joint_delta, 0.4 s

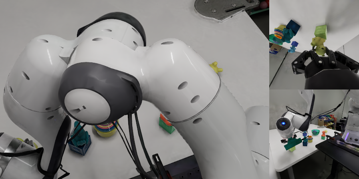R joints 41 44 20 -113 -88 121 131, 414 437 122, 70 -24 -68, 12 97 -21, 50. Camera -180 300 1135, 53 -21 -82, -37 -93 0

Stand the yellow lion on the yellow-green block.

R498520497517496508498460
